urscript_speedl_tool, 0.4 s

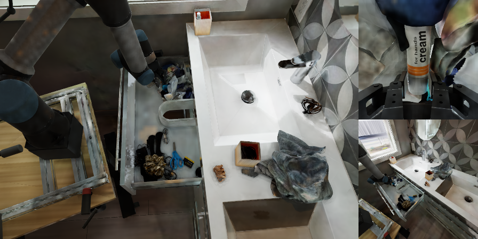R -95 1021 735, 32 91 -27, 92 -37 -15, 28. Camera 794, 0 89 45, 100 0 0

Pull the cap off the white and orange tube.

speedl(in_tool([-0.004, -0.014, -0.028, 0.24, -0.21, 0.14]), a=5)
rq_move(255)
